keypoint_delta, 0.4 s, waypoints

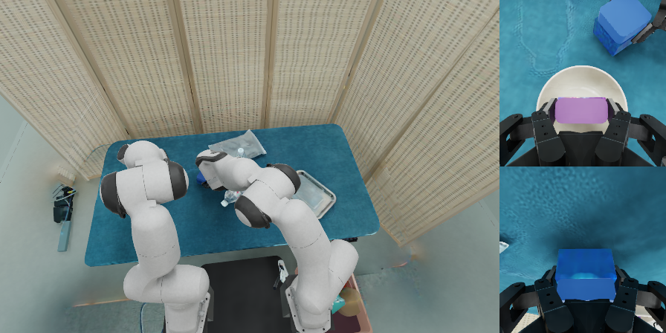R -208 1188 700, -56 79 25, -41 0 -91, 60. L -376 1147 691, 37 91 21, 50 0 -87, 58. Camera 1217, 1 84 55, 100 -1 0

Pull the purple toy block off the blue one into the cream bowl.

R498501501484501462517501535 L499510500480500537519499468
